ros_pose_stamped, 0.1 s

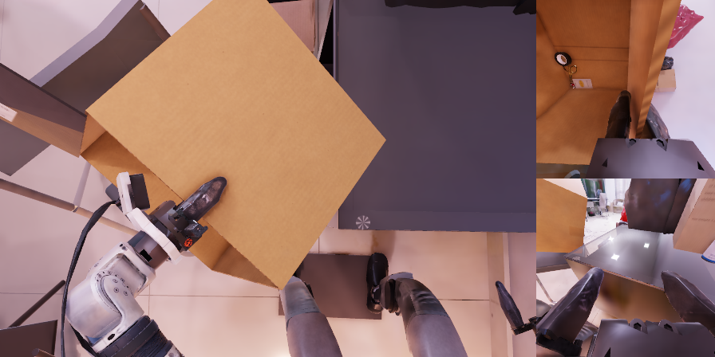R 196 -225 101, 90 36 -25, 37 -93 -1, 79. L 334 294 314, 69 -62 -37, 5 -47 88, 4. Camera 299 208 846, 9 4 -100, 3 -100 -3
right_pose: {position: {x: 0.1963, y: -0.2254, z: 0.1005}, orientation: {x: -0.776, y: -0.149, z: -0.602, w: 0.119}}
right_gripper: {position: 0.0792}
left_pose: {position: {x: 0.3338, y: 0.2936, z: 0.3136}, orientation: {x: 0.801, y: 0.210, z: 0.308, w: 0.468}}
left_gripper: {position: 0.0040}

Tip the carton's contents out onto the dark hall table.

right_pose: {position: {x: 0.1961, y: -0.2253, z: 0.1005}, orientation: {x: -0.776, y: -0.149, z: -0.601, w: 0.120}}
left_pose: {position: {x: 0.3763, y: 0.2800, z: 0.3689}, orientation: {x: 0.743, y: 0.208, z: 0.381, w: 0.509}}
left_gripper: {position: 0.0000}
